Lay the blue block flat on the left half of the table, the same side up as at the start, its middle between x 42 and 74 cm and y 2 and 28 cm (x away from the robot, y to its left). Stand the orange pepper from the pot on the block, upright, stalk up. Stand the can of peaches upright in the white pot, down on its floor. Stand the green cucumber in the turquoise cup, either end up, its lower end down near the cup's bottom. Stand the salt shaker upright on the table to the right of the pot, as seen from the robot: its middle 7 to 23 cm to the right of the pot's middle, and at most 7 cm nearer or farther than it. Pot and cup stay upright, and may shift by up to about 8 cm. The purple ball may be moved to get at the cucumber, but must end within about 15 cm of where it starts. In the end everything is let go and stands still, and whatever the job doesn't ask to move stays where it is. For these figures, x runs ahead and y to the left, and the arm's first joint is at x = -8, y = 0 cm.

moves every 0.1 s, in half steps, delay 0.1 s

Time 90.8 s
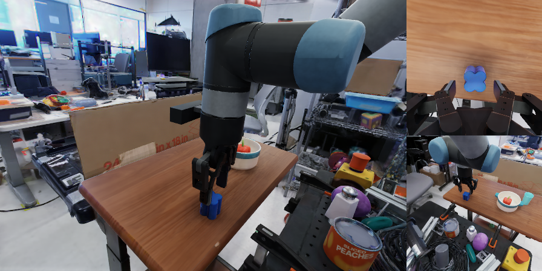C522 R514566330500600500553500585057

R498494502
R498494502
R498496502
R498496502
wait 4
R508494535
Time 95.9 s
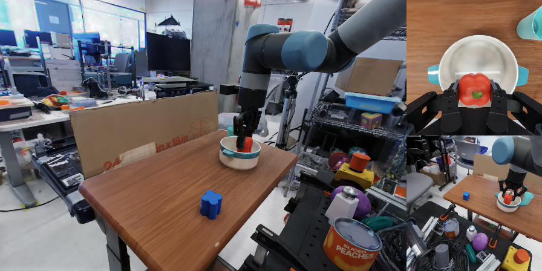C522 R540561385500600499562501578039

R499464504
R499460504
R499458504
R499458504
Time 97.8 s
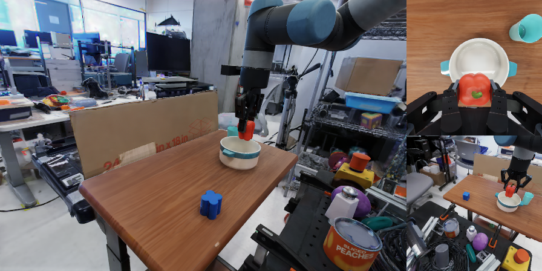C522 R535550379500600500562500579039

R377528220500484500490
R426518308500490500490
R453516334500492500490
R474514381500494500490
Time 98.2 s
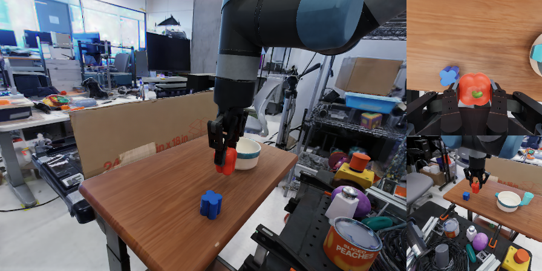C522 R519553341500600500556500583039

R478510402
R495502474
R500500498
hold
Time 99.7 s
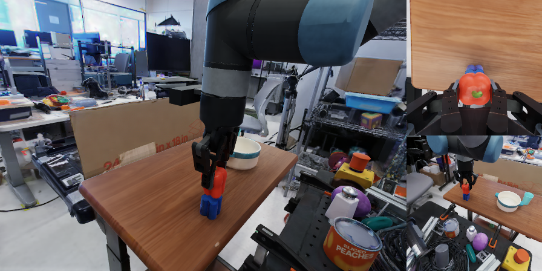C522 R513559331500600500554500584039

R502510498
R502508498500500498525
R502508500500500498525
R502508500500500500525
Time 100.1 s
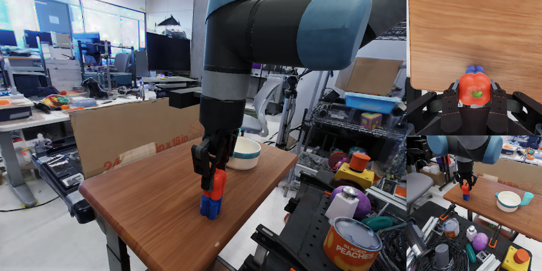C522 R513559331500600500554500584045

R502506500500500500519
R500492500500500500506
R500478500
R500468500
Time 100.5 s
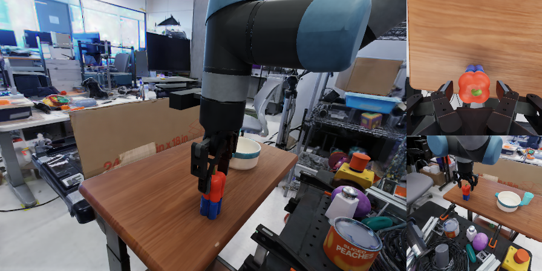C522 R514559331500600500554500584064

R500464500
R498464502
R498462502
R498470502
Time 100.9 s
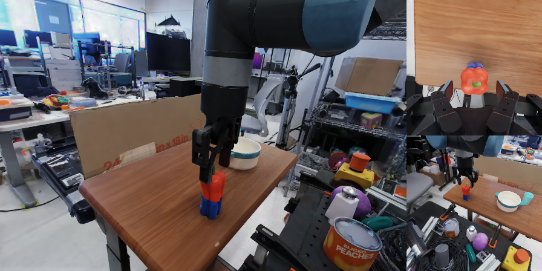C522 R514554331500600500554500584064

R498470500500500500519
R498468502500500500519
R498474502500500502518
R498486502500500502505
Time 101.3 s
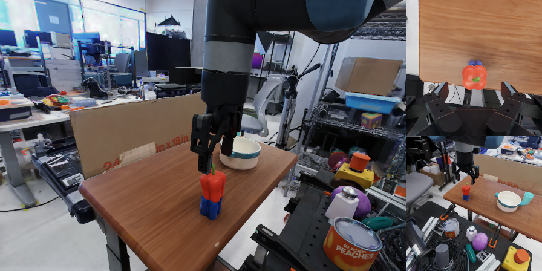C522 R514548331501600500554500584083

R498494502
R498496502
hold
hold
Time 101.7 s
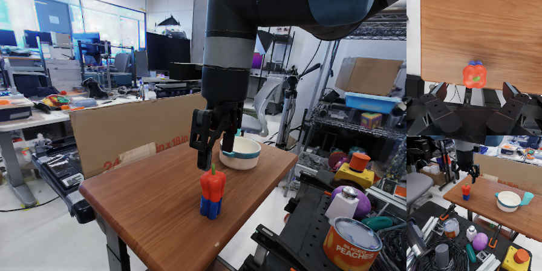C522 R514548331500600499554500584082

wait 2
R514500499500502500500
R552504493500508500500
R600512482500516500500
R644520467502524500500
R670530450502528500500
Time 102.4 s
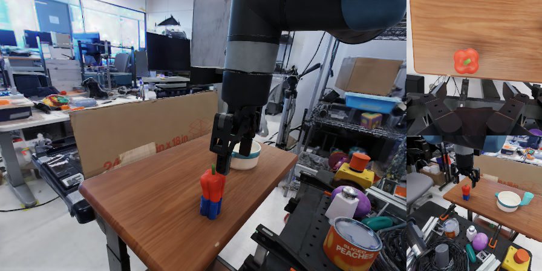C522 R525549328500600500559500581082

R679540432500532500500
R670546420500530502500
R647546416500528500500
R614540426500522500500
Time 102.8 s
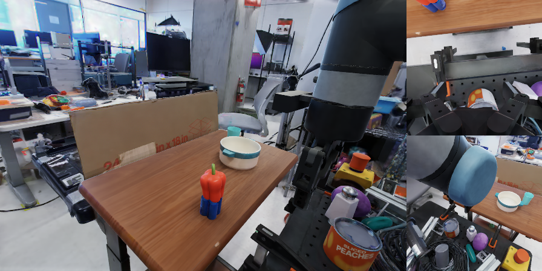C522 R560558314500600500575500567082

R570528450500516500500
R533514478500506500500
R507504495
hold
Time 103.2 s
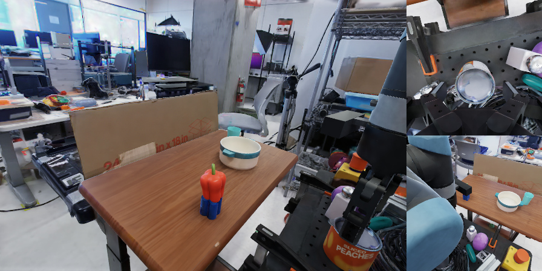C522 R569561308500600500579500562082

hold
hold
R502512498
R502524498
R503534495
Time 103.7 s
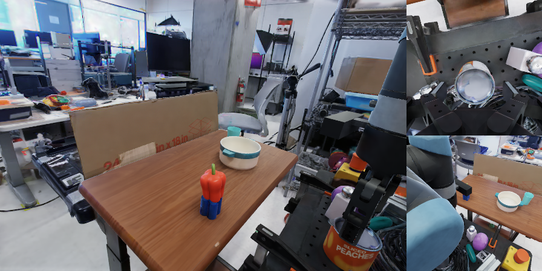C522 R569562308500600500579500562082

R501528496
R502520498
R502514498
R502510498
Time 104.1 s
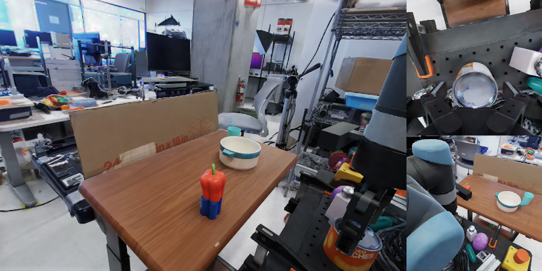C522 R569566308500600500579500562082

R502506498
R502502498500500500460
R502500498500500500460
R502500498500500500460
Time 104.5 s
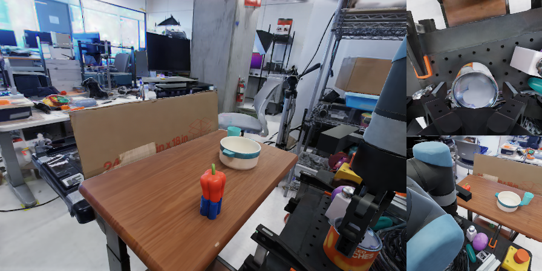C522 R569567308500600500579500562074

R500498500500500500460
R500498500500500500460
R500496500500500500460
R500484500500500500460
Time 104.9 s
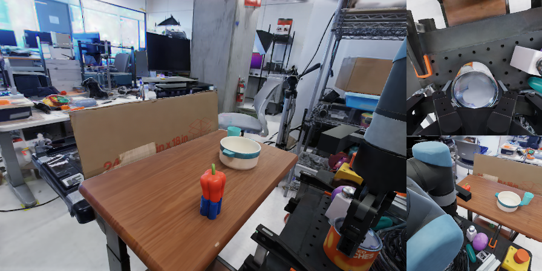C522 R569567307500600500579500562061

R500474500
R498466502
R498466502
R498474502
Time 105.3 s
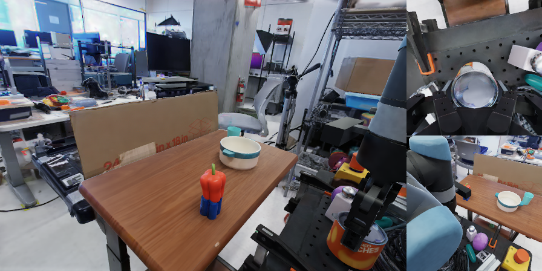C522 R569562307500600500579500562061

R498474502
R498472502
R498466502
R500466500
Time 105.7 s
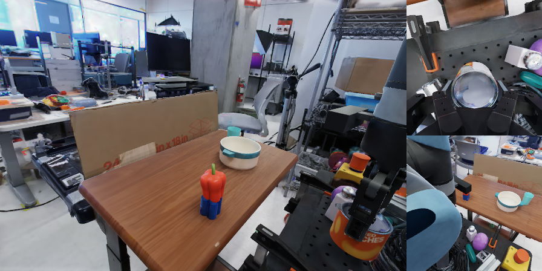C522 R569558307500600500579500562061

R498476502
R498486502
R498496502
hold
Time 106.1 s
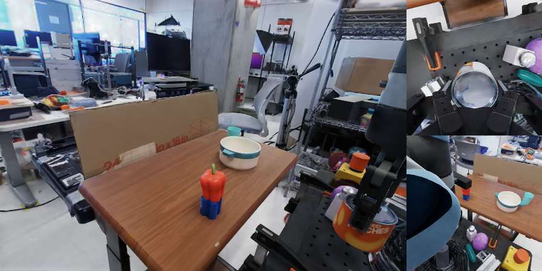C522 R569554307500600500579500562061

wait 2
R494494511
R479486540500496500490
R458474583500492500490
R438468625500488500490
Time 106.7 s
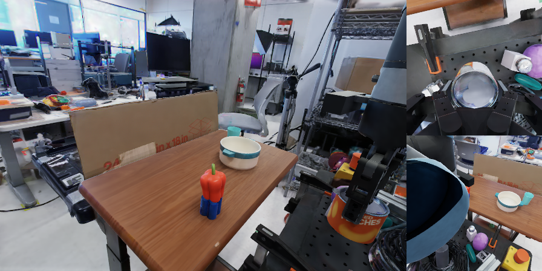C522 R566552314500600500577500564061

R425466658500486500490
R420474682500484500490
R420482696500482500490
R425496701500482500490
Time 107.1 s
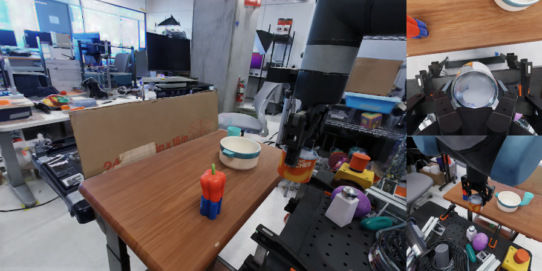C522 R551546346500600500571500571061

R432508696498482500490
R445520677498484498490
R457524650498486498490
R470524615500488500490
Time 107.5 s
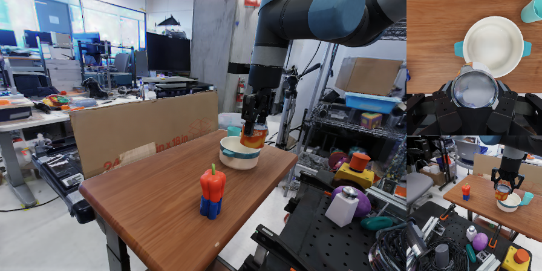C522 R540548379500600500563500578061

R485520572500492500490
R496512531
R499506508
hold
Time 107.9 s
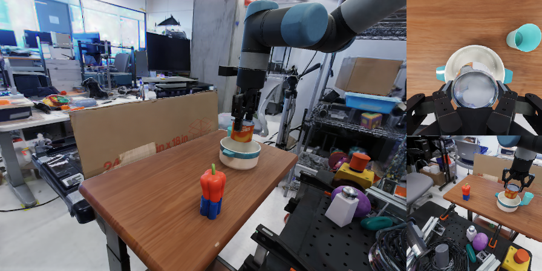C522 R538550388500600500560500580061

hold
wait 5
R500512500
R500524500
R500534500
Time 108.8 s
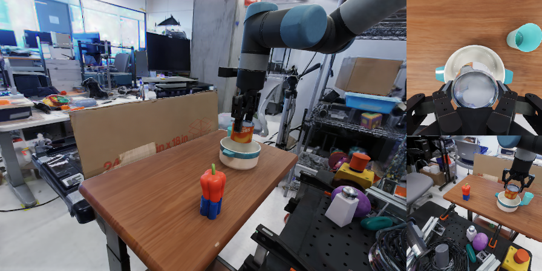C522 R538552389500600500560500580061

R502534498
R502534498
R502528498
R500528500
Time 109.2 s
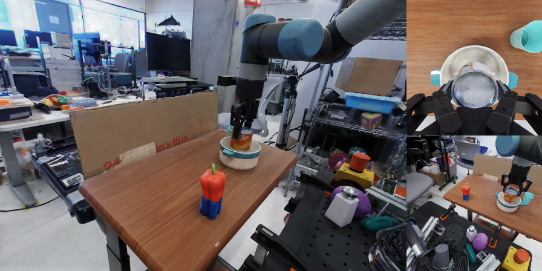C522 R538557389500600500560500580061

R502530498
R502536498
R502536498
R500534498
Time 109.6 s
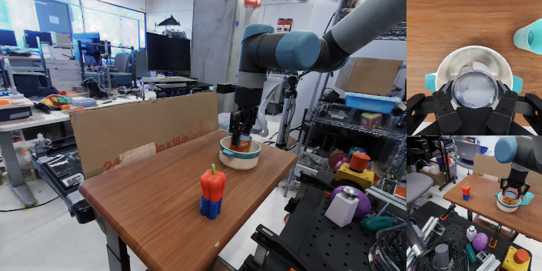C522 R538563389500600500560500580061

R502528498
R502520498
R502516498
R500512498
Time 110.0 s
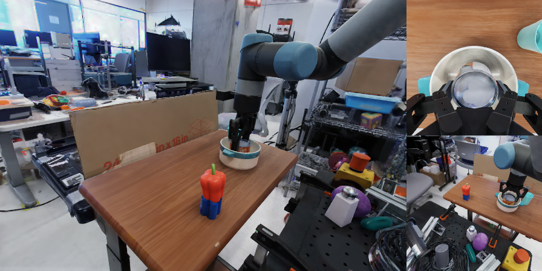C522 R538567389500600500560500580061

R500508498
R500504498500500500514
R500504498500500500511
R500504498500500500511
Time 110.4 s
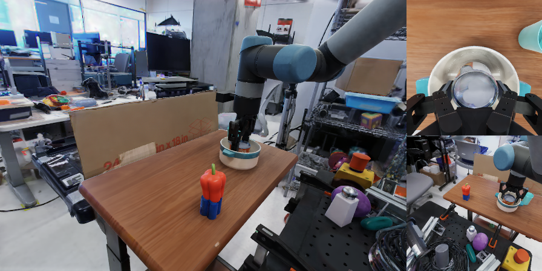C522 R538568389500600500560500580064

R500502498500500500508
R500488498
R500476498
R500466500
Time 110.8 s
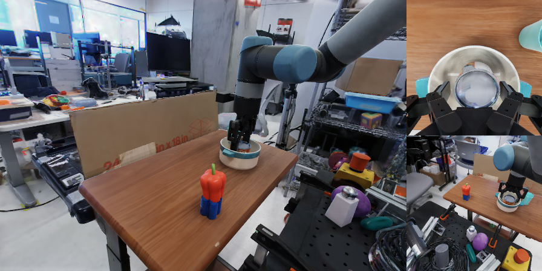C522 R538567388500600500560500580072

R498464500
R498462502
R498460502
R498468502
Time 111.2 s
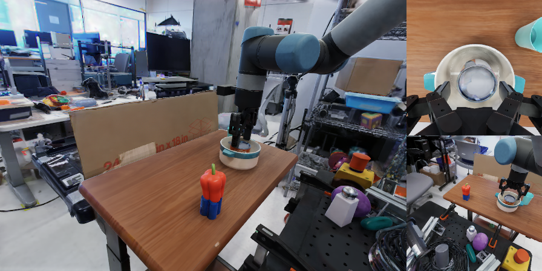C522 R538562388500600500560500580072

R498480502
R498490502
R498492502
R498492502
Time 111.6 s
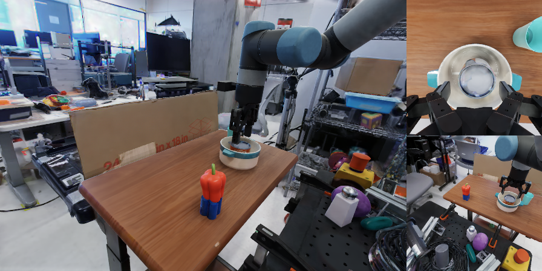C522 R538560388500600500560500580072

R498494502
R498496500
hold
hold
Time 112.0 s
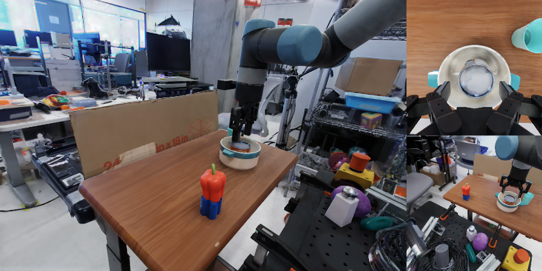C522 R538559388500600500560500580072

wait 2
R503498495
R512494488500494500500
R526486475500484500500
R539480460500474500500
R551476446500468500500
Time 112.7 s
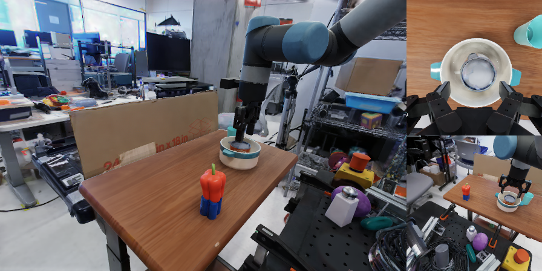C522 R541557384500600500553500585072

R559476434500462500500
R567476425500456500500
R572476416500452500500
R576480407500450500500
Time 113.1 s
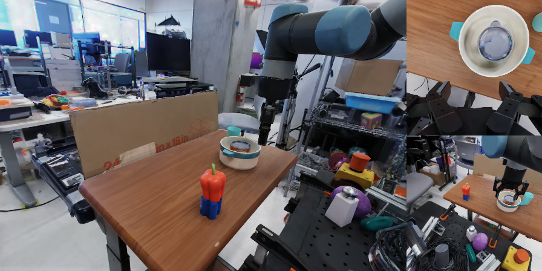C522 R553552371500600500528500596072

R575486401500448500500
R575494399500448500500
R573498397500448500500
R569504400500450500500
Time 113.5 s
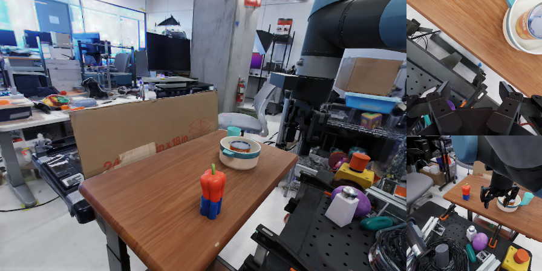C522 R566550352500600500495500600072

R561510403500452500500
R553514411500458500500
R547514422500464500500
R537514436500470500500
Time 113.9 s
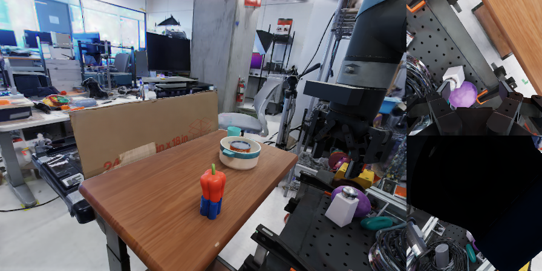C522 R576552335500600500467500594072

R528514452500476500500
R517510470500486500500
R510506488
R504502497
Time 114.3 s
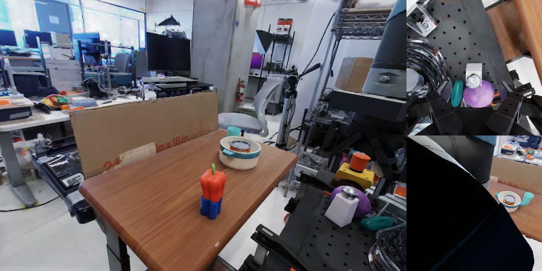C522 R580554328500600500457500590072

hold
hold
hold
R502514500500500500471
R500526500500500500471
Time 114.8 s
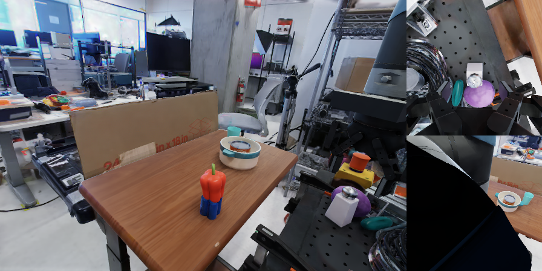C522 R580554328500600500457500590071

R500534500500500500471
R500534498500502500487
R500534498
R500526498
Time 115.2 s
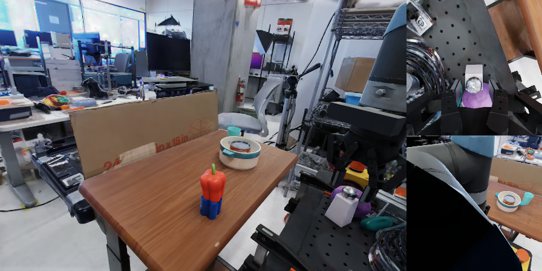C522 R580559328500600501458499591043

R500520498
R500510498
R500508498
R500502498498500500460
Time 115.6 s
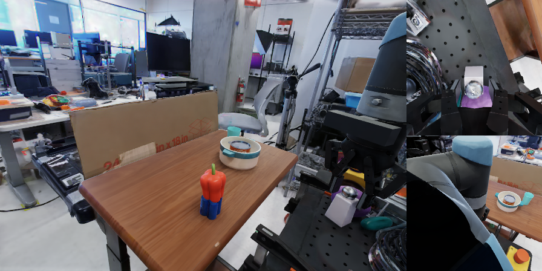C522 R580562328500600501458499591043

R500500498498500500460
R500500498498500500460
R500498500500500500472
R500498500500500500472
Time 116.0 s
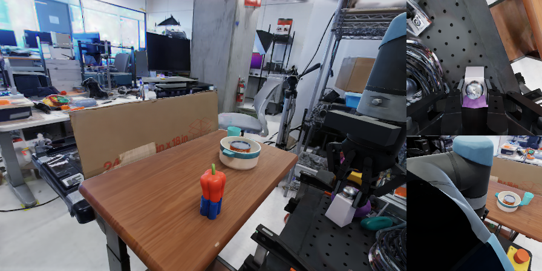C522 R580562328500600500458500591028

R500496500500500500472
R500486500
R500474502
R500466502
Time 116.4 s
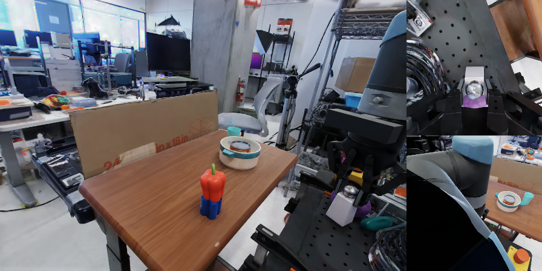C522 R580560328500600500458500591028

R500466502
R498466502
R498468502
R498468502
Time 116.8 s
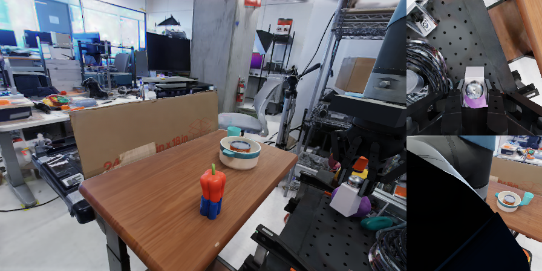C522 R580554328500600500458500591028

R500468502
R500466502
R500466502
R498466502
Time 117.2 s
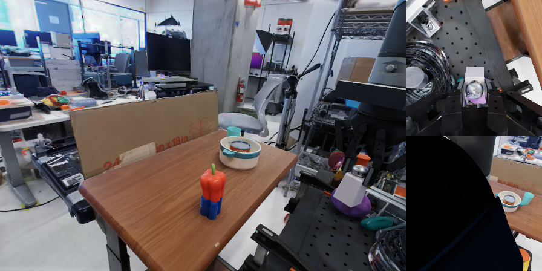C522 R580548328500600500458500591027

R498468502
R498480502
R500492500
hold
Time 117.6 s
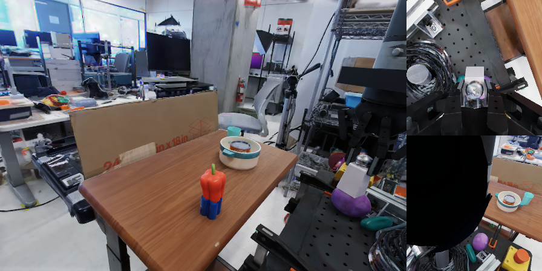C522 R580544328500600500458500591027

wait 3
R496498513500502500490
R486492543500512500490
R473490586500526500490
R463492629500538500490
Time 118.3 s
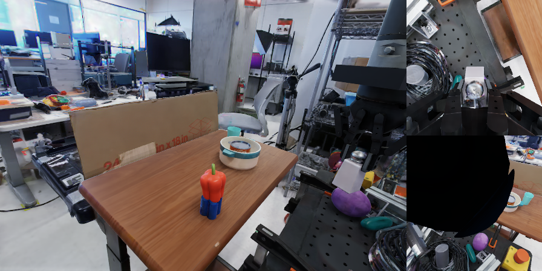C522 R579543333500600500462500592027

R457502663500546500490
R453516684500552500490
R452536692500556500490
R454554690500556500490
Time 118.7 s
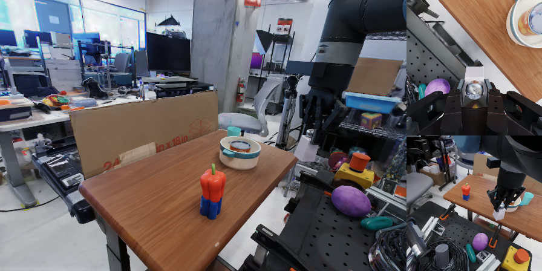C522 R570544362500600500490500600027

R461568674500552500490
R468570648500546500490
R478564612500536500490
R488544569500522498490
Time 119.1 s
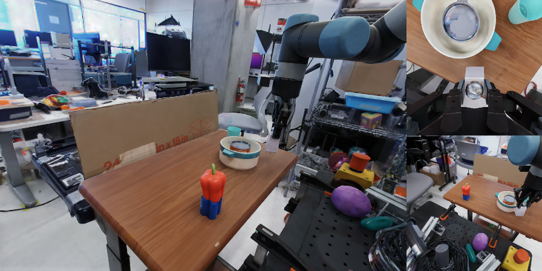C522 R562557395500600500525500597027

R498522531498510498490
R501508508
hold
hold
